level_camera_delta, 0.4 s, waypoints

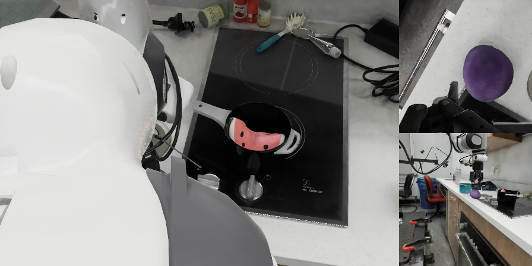R -111 674 504, 0 100 0, -37 0 93, 84. Camera 755, -2 76 65, 100 3 0

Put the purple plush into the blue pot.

R504537497500499500500
